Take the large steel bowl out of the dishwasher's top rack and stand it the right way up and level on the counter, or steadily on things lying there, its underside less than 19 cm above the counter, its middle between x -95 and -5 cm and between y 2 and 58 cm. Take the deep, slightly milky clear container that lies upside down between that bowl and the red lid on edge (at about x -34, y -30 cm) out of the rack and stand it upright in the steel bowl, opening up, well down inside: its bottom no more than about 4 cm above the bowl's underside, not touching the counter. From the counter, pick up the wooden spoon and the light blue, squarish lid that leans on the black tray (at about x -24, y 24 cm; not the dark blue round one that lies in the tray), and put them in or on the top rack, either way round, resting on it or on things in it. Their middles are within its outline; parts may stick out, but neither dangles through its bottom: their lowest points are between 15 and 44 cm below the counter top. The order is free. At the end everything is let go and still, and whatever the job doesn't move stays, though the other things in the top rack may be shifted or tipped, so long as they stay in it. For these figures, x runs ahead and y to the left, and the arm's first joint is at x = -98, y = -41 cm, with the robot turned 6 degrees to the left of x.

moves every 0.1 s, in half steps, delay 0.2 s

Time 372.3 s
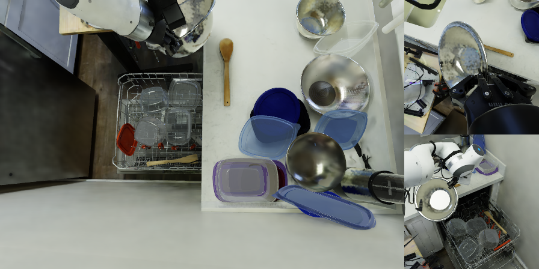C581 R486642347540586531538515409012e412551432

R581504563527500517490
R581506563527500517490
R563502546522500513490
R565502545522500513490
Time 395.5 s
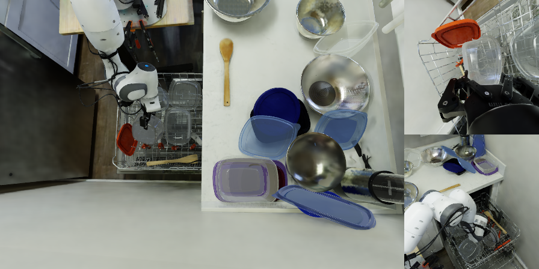C581 R433754302483586452530551581081e425604382

R509512504
R507512503
R507512503
R505512501
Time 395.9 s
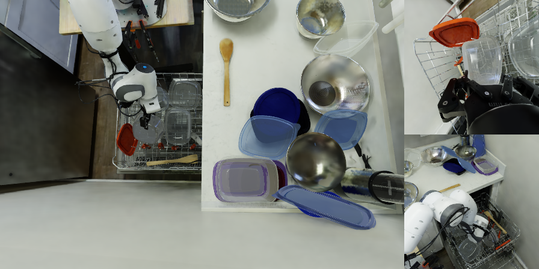C581 R433754302484588455529548583081e424604381

R504512500
R503508498
R504504495
R504500495
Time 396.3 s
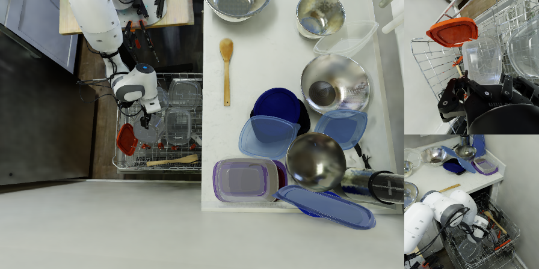C581 R434755303484588456529547583081e424605381

R502498496
hold
hold
hold
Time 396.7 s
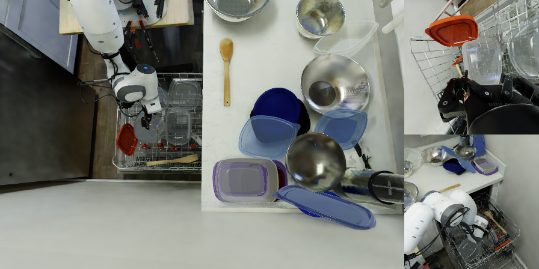C581 R434756303485588455529547583081e425605381

hold
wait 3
R499498494498500501514
R496496486494500501507
R495488477484498505507
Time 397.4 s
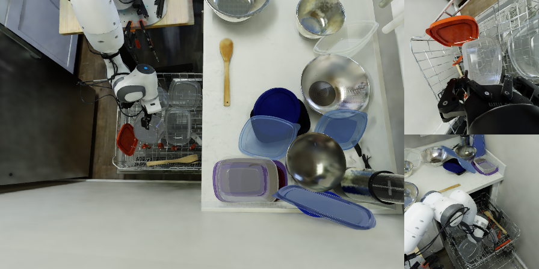C581 R434755303485588455529547583080e425605381

R493480469475496508500
R492470460463494513500
R498460454454492514500
R503448447447488513500
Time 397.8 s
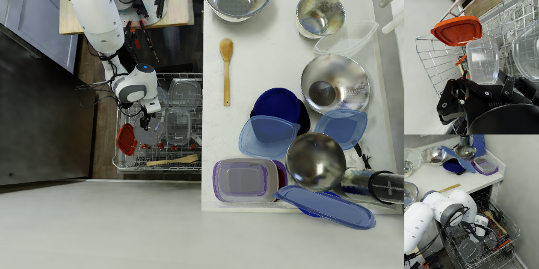C581 R433755300483585450526553581087e425605381

R503440447443486511500
R500436451445486510500
R501436455446486507500
R501440460448486506500
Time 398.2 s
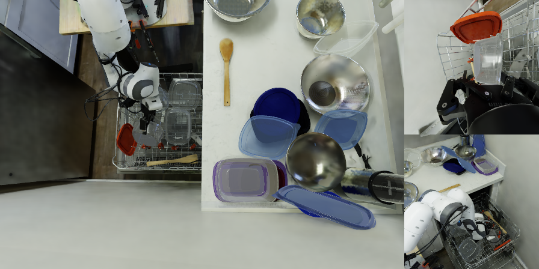C581 R431751292481569431516572568087e428605382

R503444463449484505500
R505458466455488504494
R504472467461492501494
R503488470468496501484
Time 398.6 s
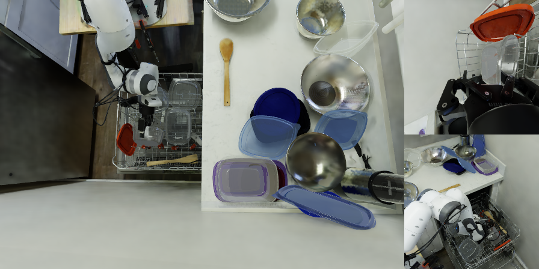C581 R430744284483549415507587549087e430606383

R504498472474496499488
R508506479480496498477
R511508484485496498486
R513508490488496496471
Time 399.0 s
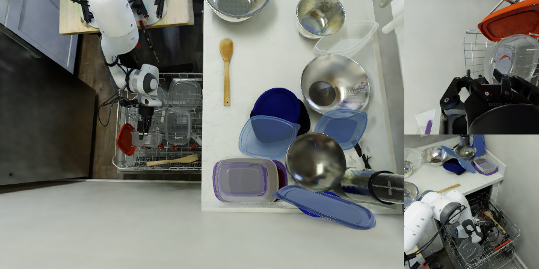C581 R428743281483537409504593537069e431609382

R514504496489496497481e524520504
R514490501489496497466e527506509
R515476502489496497473
R516448507489498497461
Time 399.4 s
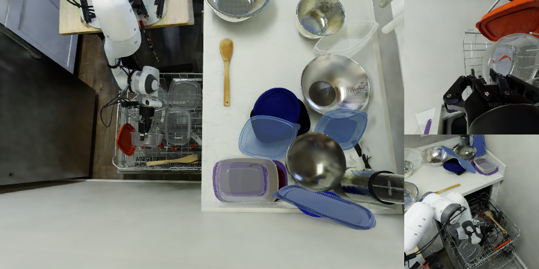C581 R428745280483535408504594534044e432612382

R510422513489498497470
R506386517491500496480
R503354524492502495490
R510324524495502496491e497350560
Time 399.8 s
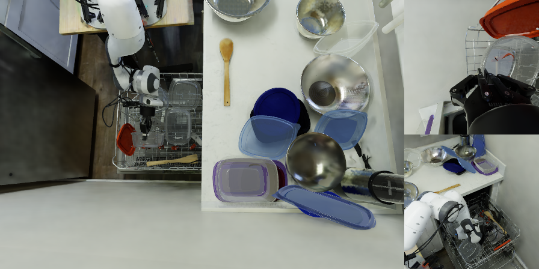C581 R430742280485532407503595532009e435611384

R508358528497500495491e497374553
R508358537501500497491
R512370551510502497491
R519370561516502495491
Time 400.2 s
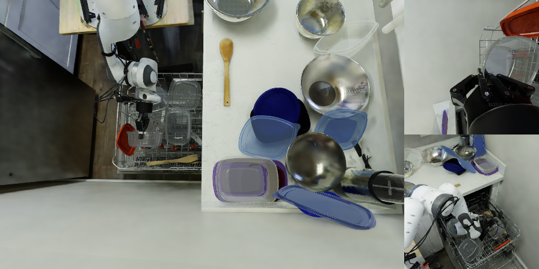C581 R431723279485529406504596529009e435597389

R515396556515500498491
R509424546509500499491
R499456536
R493480527
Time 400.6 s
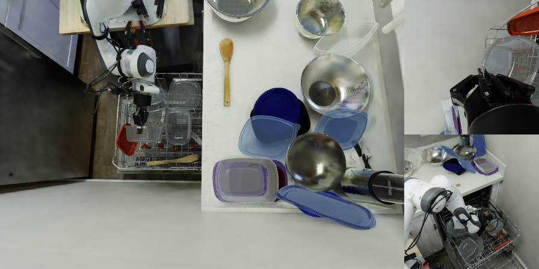C581 R434709283486535407506594534009e434584396

R495490522
R499488517
R500484512
R502482508
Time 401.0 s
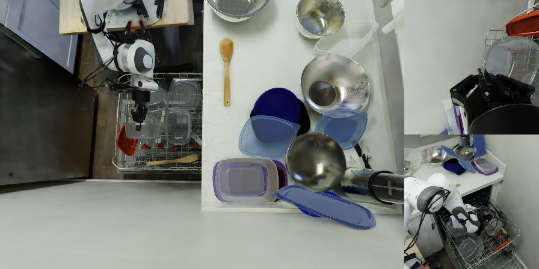C581 R434707286485536408507593536009e432580398

R502486503
R501492502
hold
hold
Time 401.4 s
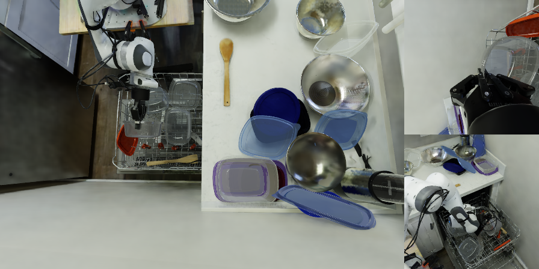C581 R434705287485536408506593536009e432578399

R501504497
R501502497
R500502496
R498502497
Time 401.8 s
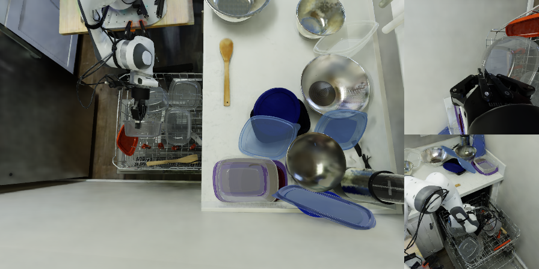C581 R434705288485537408506593536009e432577400

R498504497
R498504497
R498504497
R498506497
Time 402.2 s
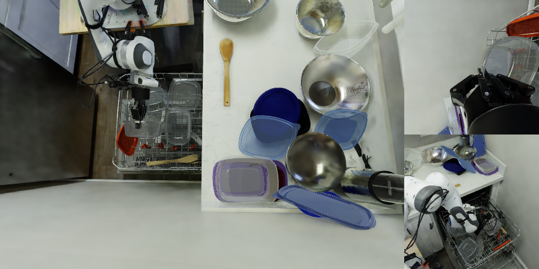C581 R434704288485536408506593535009e432577400

R499506498
R499504498
R501504497
hold
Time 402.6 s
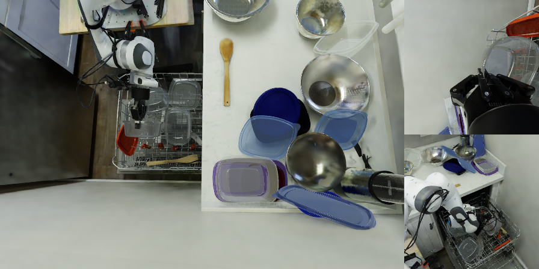C581 R434705288485536408506593535009e432578400

R502500496
R502500496
R502500496
R509456515500508500491
R517414536501518497491
R529374555501524497491
R537346576501526495491
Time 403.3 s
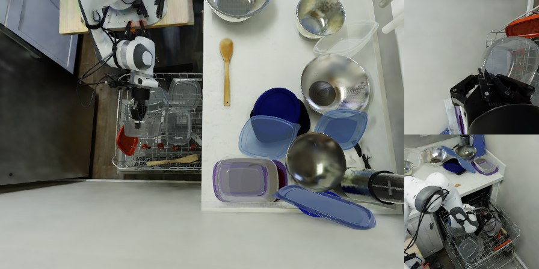C581 R433704288483536408507593535009e431577401

R527378570502518496491
R521380581504518495491
R514380585505520497491
R521374592509524495491
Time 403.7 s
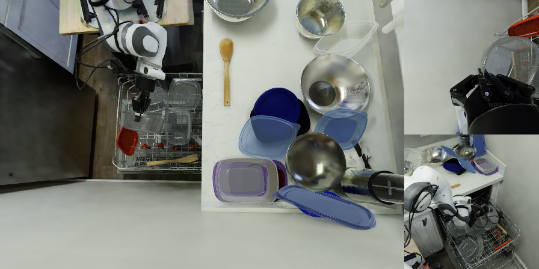C581 R439686293471535411512594533009e430567411

R533362600511522495491
R544362607515520493491
R546366610519518493491
R551376614525516492491
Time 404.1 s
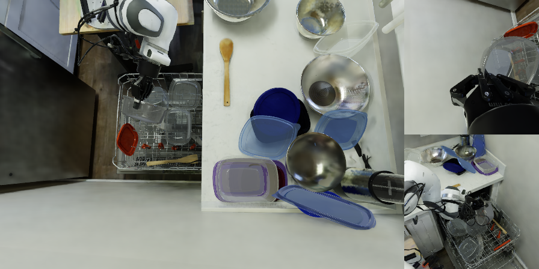C581 R443670302461540417519592535009e425558423

R555386617530514491491
R563396619536510490491
R569404622538508489491
R567420607536506490491
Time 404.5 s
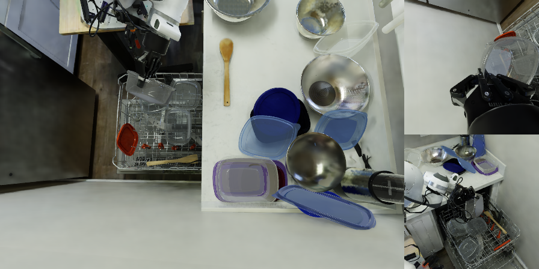C581 R452653316455553428527585545009e417551437

R564430590533504489491
R560442576530502491491
R543460551522500494491
R546464549520500495491
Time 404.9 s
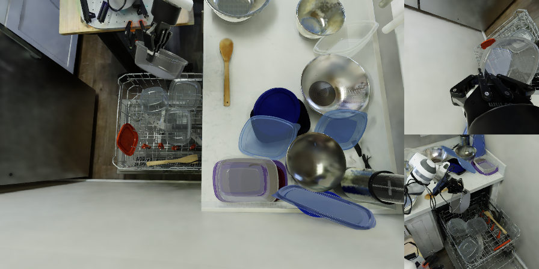C581 R463642332456568441534573560008e412548446

R551466553522500494491
R559462562525500492491
R548466548517500494491
R551466549517500494491
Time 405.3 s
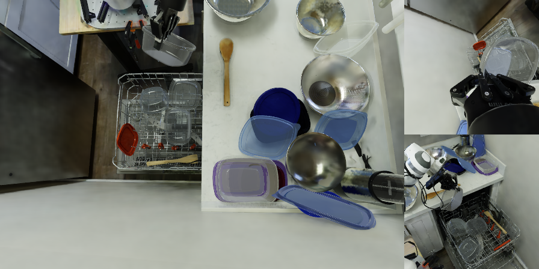C581 R470638340459576450536564568008e411548447

R554470554519498493491
R564470562523498491491
R550474547515498493491
R552478548516498495491
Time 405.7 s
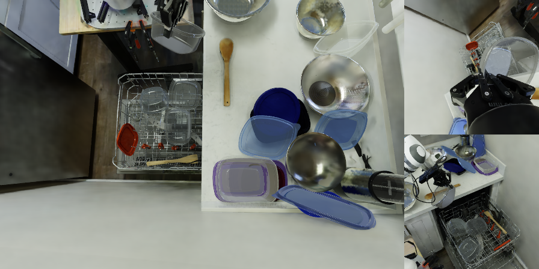C581 R477635348462583459537554575008e412548448

R557484552517496494491
R569486559521494492491
R557486543516496495491
R558490542516496495491
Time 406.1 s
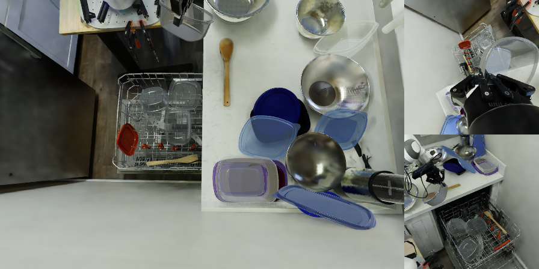C581 R485633357466588466537546581008e412548448

R561494547517494494491
R571498555521494492491
R559496543516494495491
R560496545516494495491
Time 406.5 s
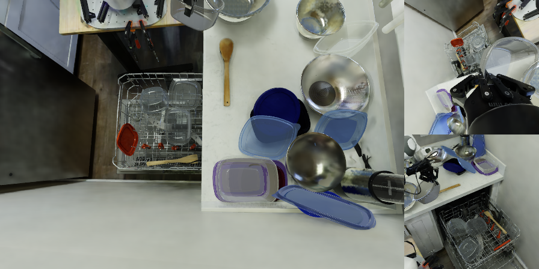C581 R494633365471592473536536586008e414548448

R564498548517494494491
R572498557519492493491
R558496542515494493491
R562496544516494495491
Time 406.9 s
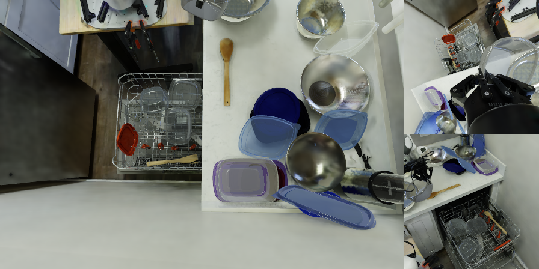C581 R502634373476595481533527591008e417549447

R564498548516494495491
R572498557519494493491
R559496543514496496491
R562498544516494495491
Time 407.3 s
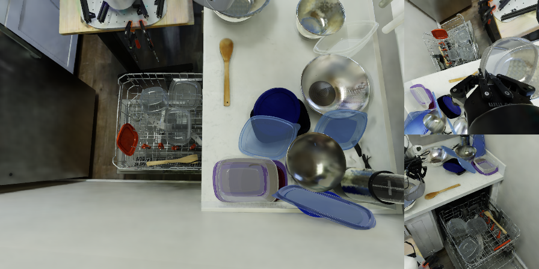C581 R511634382480597489529517594008e420550446

R564498548516494495491
R573500554519492493491
R558498542514494496491
R558508542514494496491
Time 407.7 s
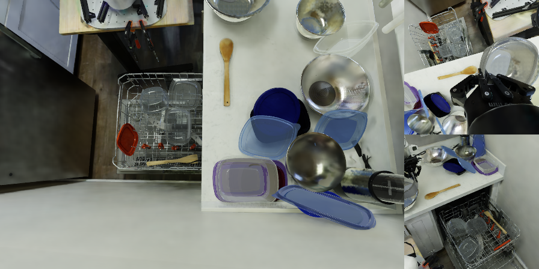C581 R520635390484599497526508596008e424551445

R562516544516494495491
R557518540514496496491
R558536537513496494491
R556552534511496495491
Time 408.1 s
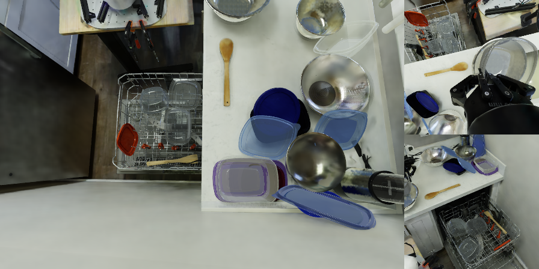C581 R528637398487599504522498598008e428552443

R546546521507498496491
R538560509
R532572502
R526570501499502494491
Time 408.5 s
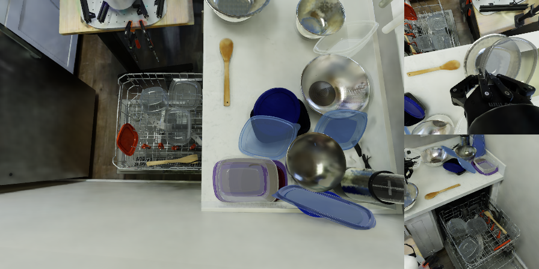C581 R533644404487599511519492598008e432554441

R519582500499502494491
R513584502
R510580501
R507558500
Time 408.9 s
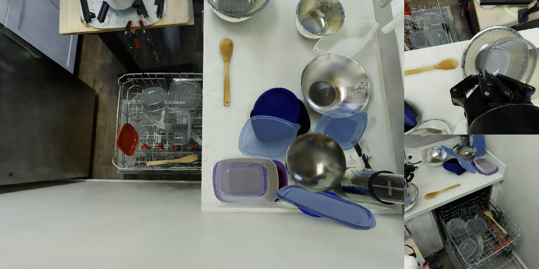C581 R536655404488599512518490598008e436556439

R507548500
R508540498495502496491
R508536498495502496491
R505534497495502496491
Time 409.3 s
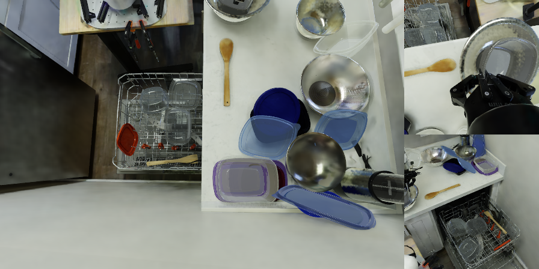C581 R536664405488598513518490598008e439558438

R505532497495502496491
R504528495495504496491
R504526495495502496491
R504524495495502496491
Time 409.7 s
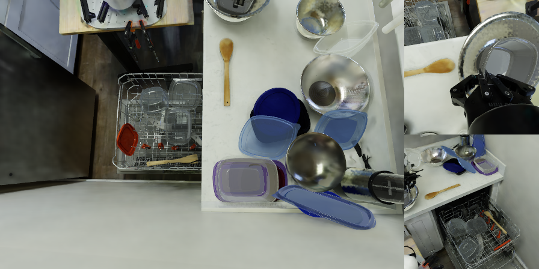C581 R537669405488598513518490598008e440559437

R506524494495502496491
R506518494495502496491
R504514495495502499491
R504508495495502499491
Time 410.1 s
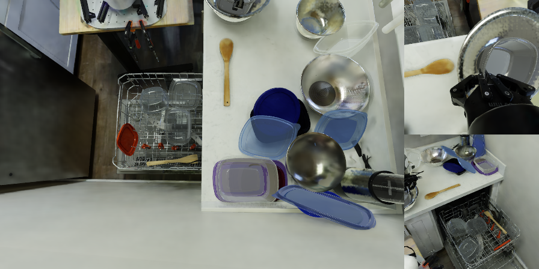C581 R537672406488598513518489598008e441559437

R503504493493502497491
R505502492493502497491
R505502492493504497491
R502502492495504499491
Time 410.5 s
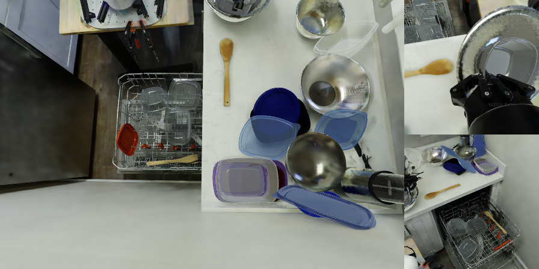C581 R537673406488598513518489598008e441560436

R499502494
R497502495
R498502497
R496502498
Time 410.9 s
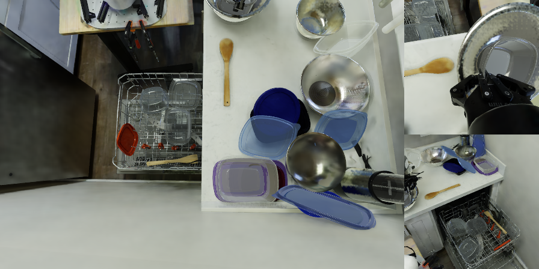C581 R538673405490599512518490598008e441560437

hold
hold
hold
hold
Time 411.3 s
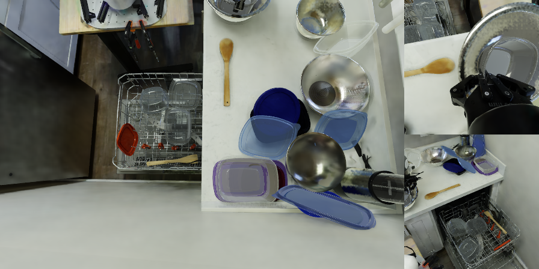C581 R538673405489599511519491598008e441560437

hold
hold
hold
R500498504500498500521
R501496506500498500521
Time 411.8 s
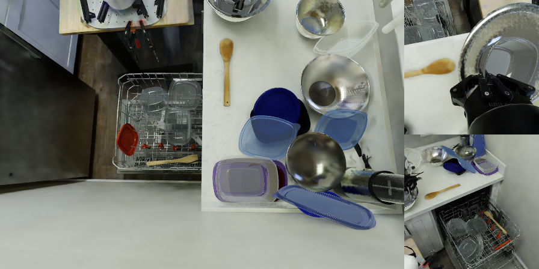C581 R537673405489599511520492598008e441559437

R502490508500498500523
R502486508502500499514
R501464506502500499505
R500446504
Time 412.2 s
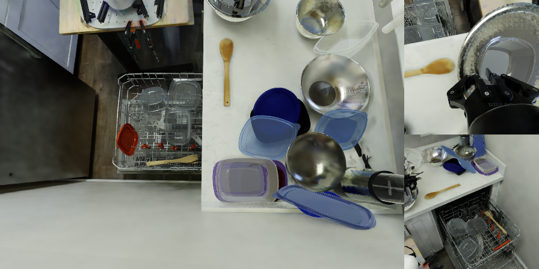C581 R537673405489599510519492598029e441559437

R499406505502488499500
R496372509503478501500
R494368501503466501507
R494376490504456500507
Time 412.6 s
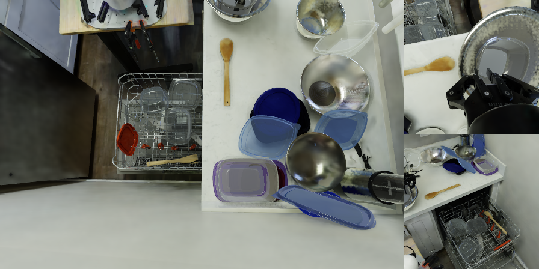C581 R538667405491599509518493598031e439558439

R491418470504450500510
R489456451505444501505
R488484437505442501509
R489496432507440500505
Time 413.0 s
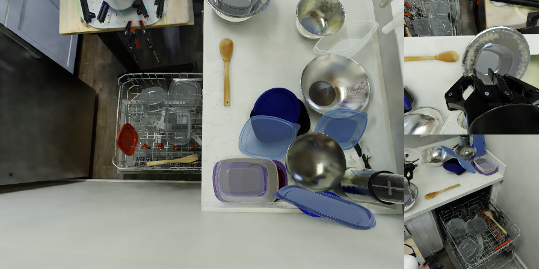C581 R538651404492600506500494600041e434555441

R492498430507438500509
R498498428507438500505
R503498428506438499510
R505498427506438499505
